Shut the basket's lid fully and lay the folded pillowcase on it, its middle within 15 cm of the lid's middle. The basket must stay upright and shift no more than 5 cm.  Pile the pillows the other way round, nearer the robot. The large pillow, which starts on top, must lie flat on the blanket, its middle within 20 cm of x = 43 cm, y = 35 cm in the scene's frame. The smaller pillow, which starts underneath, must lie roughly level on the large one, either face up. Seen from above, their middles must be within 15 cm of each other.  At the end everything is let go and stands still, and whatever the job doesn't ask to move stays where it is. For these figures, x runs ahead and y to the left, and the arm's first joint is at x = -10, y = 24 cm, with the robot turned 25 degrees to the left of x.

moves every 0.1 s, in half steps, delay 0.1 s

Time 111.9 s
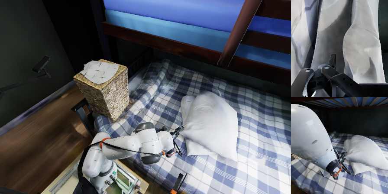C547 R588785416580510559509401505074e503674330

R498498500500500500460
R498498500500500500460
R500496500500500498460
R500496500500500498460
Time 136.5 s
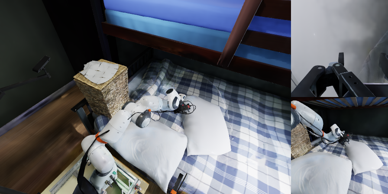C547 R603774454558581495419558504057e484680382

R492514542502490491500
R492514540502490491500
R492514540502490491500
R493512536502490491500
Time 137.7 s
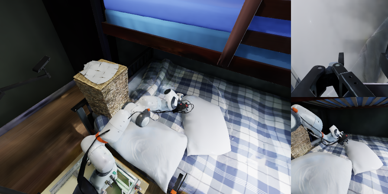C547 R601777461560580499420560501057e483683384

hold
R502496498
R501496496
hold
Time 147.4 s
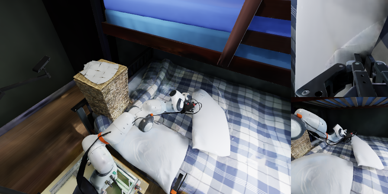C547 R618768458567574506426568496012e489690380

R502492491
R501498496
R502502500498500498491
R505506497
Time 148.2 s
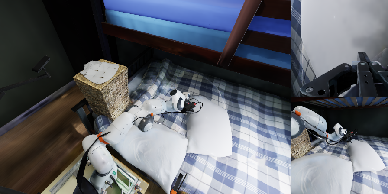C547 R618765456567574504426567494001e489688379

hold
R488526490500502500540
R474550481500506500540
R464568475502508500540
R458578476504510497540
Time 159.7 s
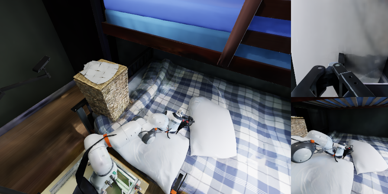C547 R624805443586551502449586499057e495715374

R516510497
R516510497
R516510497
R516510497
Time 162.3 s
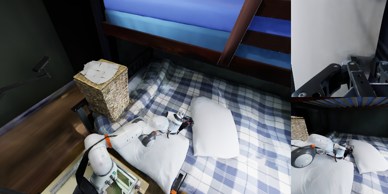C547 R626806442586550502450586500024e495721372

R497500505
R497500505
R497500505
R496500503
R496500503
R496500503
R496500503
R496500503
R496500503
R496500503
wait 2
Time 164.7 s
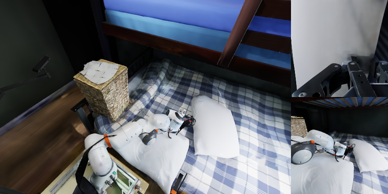C547 R627798443585553503447585499023e497714372

R519374494497502517490
R519374494498502519490
R521370494496502519490
R523370493496502519490
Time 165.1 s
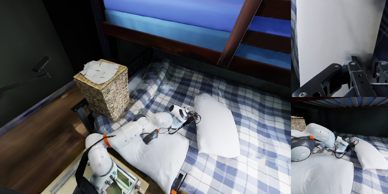C547 R631785442581559503441581499022e499705369

R513396495495502515490
R506426499496500511490
R498452500495500507490
R494466501495500507490
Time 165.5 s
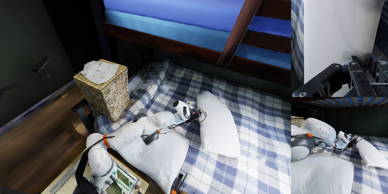C547 R634775441578563503437578499021e500701367

R492468502495502505490
R494466501497502505490
R494468501497502505490
R498474498
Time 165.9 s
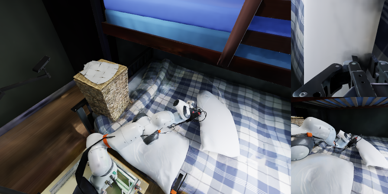C547 R633773442577564503436577499021e500700367

R499484494
R501494494
R501502494
R501504496
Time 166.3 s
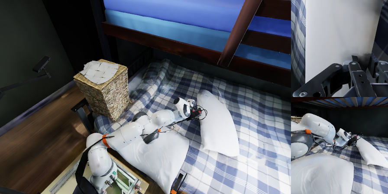C547 R633770442576565502435576498020e499697367

R502506500
R502506500
R502504502
R502504502
R502504502
R502504502
R502504502
R502504502
R502504502
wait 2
R496460501507502503490
R489418498513506505490
R479378496519508510490
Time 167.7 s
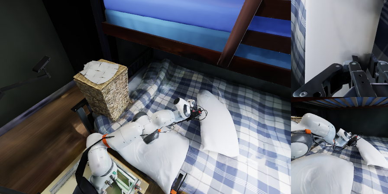C547 R633770441576565502435576499020e500695366

R468346494521510512490
R449336490518508519490
R432340487515508523490
R412352481510506529482
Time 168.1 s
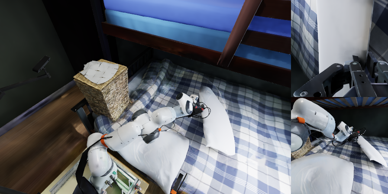C547 R632752441573568505432572511018e499684362

R399360478509504533483
R388366472507504535483
R383368467506504538490
R380368462505504536490
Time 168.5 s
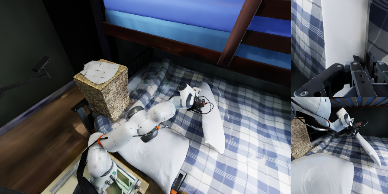C547 R622733440561578508422560518017e495668355

R379368460505506536490
R381366459505510532490
R385366456504514528490
R391362455504520522490
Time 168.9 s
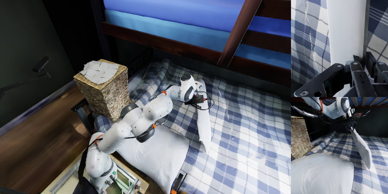C547 R607716436546588509413543523017e488655349

R392360453506526517490
R396360450505530513490
R397358448504534511490
R397358448506540511490
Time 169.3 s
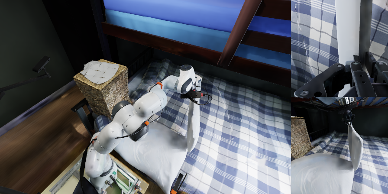C547 R594699431537593507411533532016e479645346

R395360448506542511490
R395370448506544509490
R399378447507544507490
R406396448507546503490
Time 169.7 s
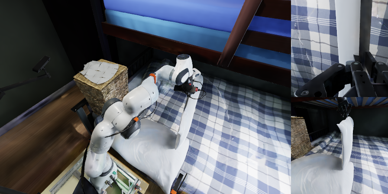C547 R580683425531595503416526548015e469637345

R407414446506548501490
R428438456504540499490
R425450452504544499490
R422456447504548497490
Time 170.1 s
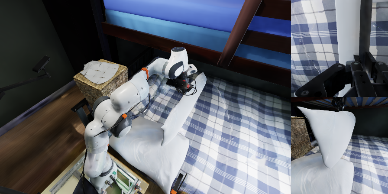C547 R569673420529596499425523563015e459632343

R437462454504540497490
R430460447501544496490
R425460442501548496490
R437464450501542494490
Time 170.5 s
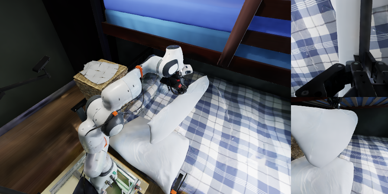C547 R560670415526596495437521575015e451629343

R429464443501544494490
R424466438503548493490
R435470444503542493490
R430472437501544494490
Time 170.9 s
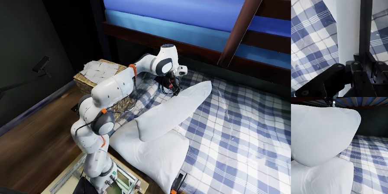C547 R551668409525596490452521585015e442627343

R425474434501546494490
R435476442501542494490
R430478437501542494490
R425480434500544492490
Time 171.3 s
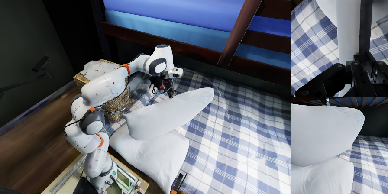C547 R542668403522596485468522592015e432626342

R435482440503540493490
R428484437501540494490
R423488434500540492490
R433490442500534492490
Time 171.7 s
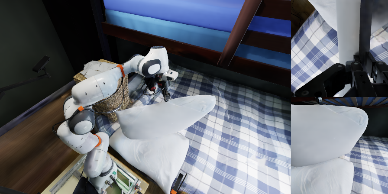C547 R533668395520596481483523596015e422626342

R426494440500532492490
R422498439501530494490
R427498446503526493490
R423502442501526494490
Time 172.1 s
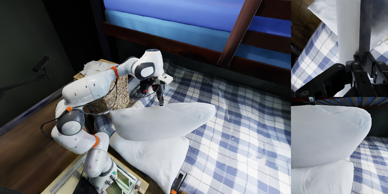C547 R524670388517596477495524597015e412627342

R421506443500526492490
R431504451500522492490
R430520455499522494490
R426538460496522499490
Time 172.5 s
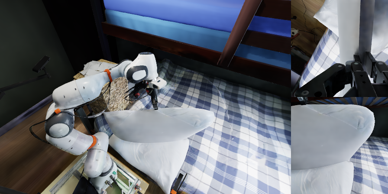C547 R516670381518595475504524597015e402630340

R435558473492520502490
R443572483491518504490
R453576489489518506490
R465582497488516509490
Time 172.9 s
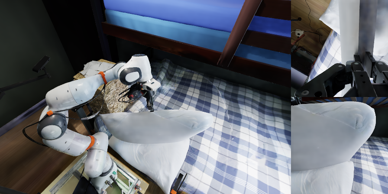C547 R510671378520594472509526596014e394632339

R471588500488516509490
R476594501488516511490
R480598500488514513490
R480602500489514515490
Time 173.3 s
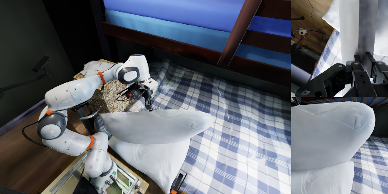C547 R509672379522593470511528595014e393633340

R482606500489514515490
R482612502489514517490
R482614504489514517490
R482614502491514518490
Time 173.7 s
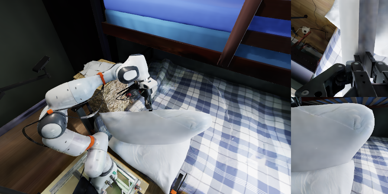C547 R509672380523592467512531594014e393633340

R484612499491514518490
R483612495494514520490
R483612495494514520490
R483612495494514520490
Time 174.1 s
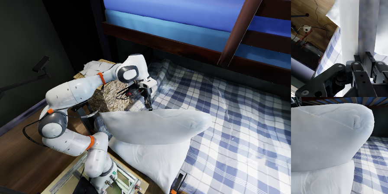C547 R509673381524591466512532594014e393633340

R483612495494514520490
R483612495496514519490
R481612496496514519490
R480612494496514519490
R480612494496514519490
R480612494496514519490
R480612494496514519490
R480612494496514519490
R500500500500500500490
hold
R497496496
R497504495
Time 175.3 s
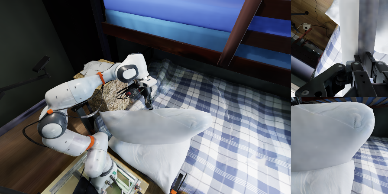C547 R509671381525591466512532594014e393633340

R497506495
R497506495e499502506
R497506495e500502508
R497506495
R495512524
R492516553
R490520580
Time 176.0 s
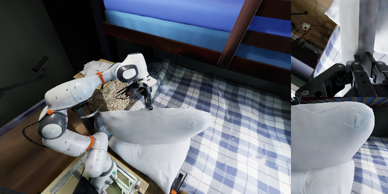C547 R509671382525591466511532594015e394633340

R490526598
R490530602501508504490
R492534600503508505490
R495532573504510507490e562480514
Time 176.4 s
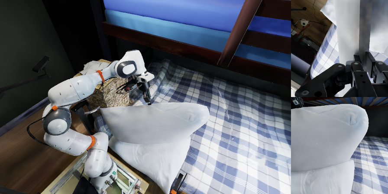C547 R507672394528589465509533594015e397632343

R496534560504510507490e561480510
R496536550502510508490
R495536546500510508490
R495534534497510507490
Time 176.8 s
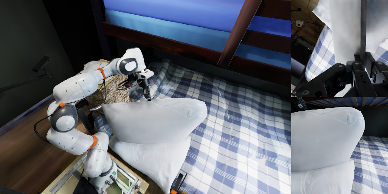C547 R507674404528590468509531595013e402630344

R495532527497510507490
R496530519497510505490
R497530515497510505490
R498530511495510505490
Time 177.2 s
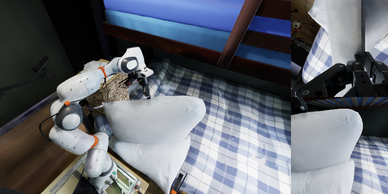C547 R507676410527591469509530595013e406629345

R498528509495510503490
R500528508495510503490
R501528506495512503490
R502526502495512503490
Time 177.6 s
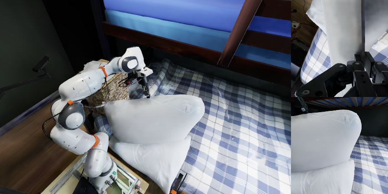C547 R506677413527591469508530595012e409628345

R503522495495512503490
R504516491496510503490
R506508489496510501490
R504504489496508501490
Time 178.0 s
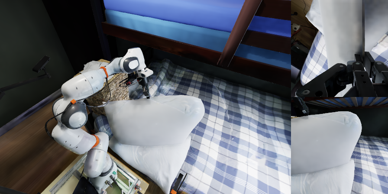C547 R506680414525591468509531595012e411628346

R504502489496508499490
R503500493498508498490
R504496497
R502494500
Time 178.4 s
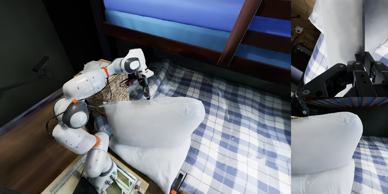C547 R506681413523591466512532594011e412628346

R500492502
R501490504
R501490504
R501490504
R501492504
R501492504
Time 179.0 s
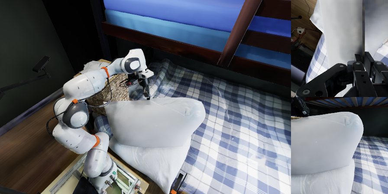C547 R506681413523591465513533594011e412628347

R501494504
R500496502
hold
hold
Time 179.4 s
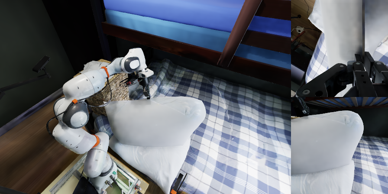C547 R506680413524591466513532594011e412628347

hold
R499506496
R499512494
R499512494
R500518490
R500522488
R500522488
R500520488
R500518490
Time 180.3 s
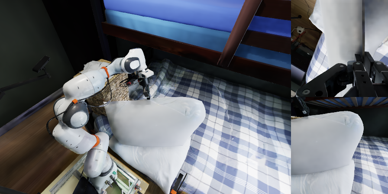C547 R506681413523591465513533594011e412628347

R500516492
R501514494
R501512494
R501512494
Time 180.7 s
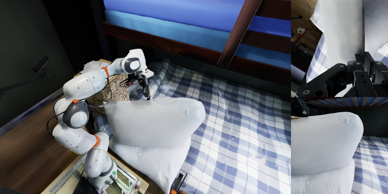C547 R506681412523591465513533593011e412628346

R499512494
R497512495
R495512497
R496508501
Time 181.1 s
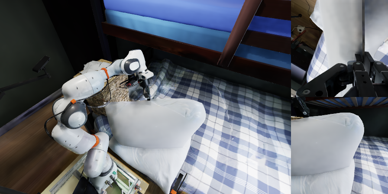C547 R507682411525590465514533594011e410628346

R496506503
R496504503
R498502502
hold
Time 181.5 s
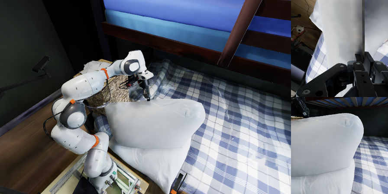C547 R506683411524591465513532594011e409628346

hold
hold
R500508498500500500514
R501512496500500500511
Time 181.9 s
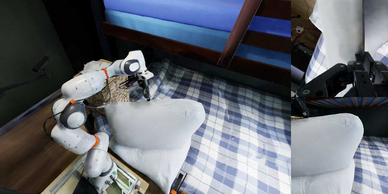C547 R506683411524591466513532594011e409628346

R501518496500500500511
R503518493
R503516493
R502514491
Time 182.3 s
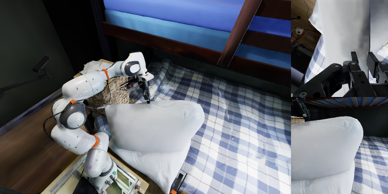C547 R506686410523591465513532594021e409628346

R501508496
hold
hold
R499496504
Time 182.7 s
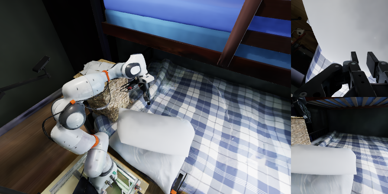C547 R507688409523591465513533594021e409628345

R499496504
hold
hold
hold
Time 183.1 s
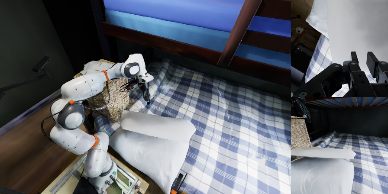C547 R506687410524591466513532594021e408629345

hold
hold
hold
hold
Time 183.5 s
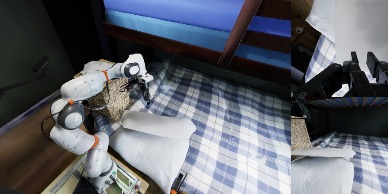C547 R506687409524591466513532594021e407629345

hold
R500502502500500502479
R500502502500500502479
R500502502500500502481
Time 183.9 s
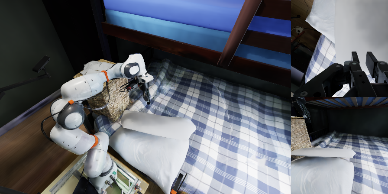C547 R506687410524591466513532594014e407629345

R502500502500500500491
hold
hold
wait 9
R510516478513500501540
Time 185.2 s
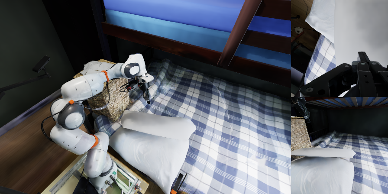C547 R506688410524591466512532594000e407629345

R517532456529502500540
R513534452527502503540
R511542434531502500540
R504548430536500499540
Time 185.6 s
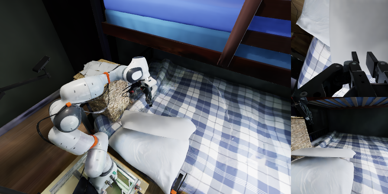C547 R511690406522595476513522597024e405629343

R497540444530500498536
R496546433534500497527
R500550431538502498519
R495542444530500498510
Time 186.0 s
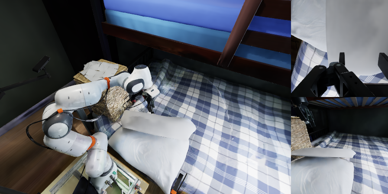C547 R514695399522597492514505599059e398631338

R499548437535500499500e451518443
R499552437538500498500e458518437
R496544452533500499500
R497550445535500501500
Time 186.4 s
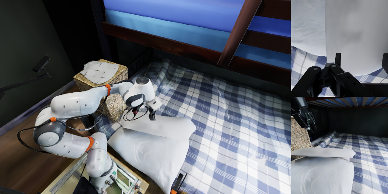C547 R517701390522597508515488598065e393632332

R499552445539500500500
R495544458533500499500
R498550449537500501500
R497552447541500502500
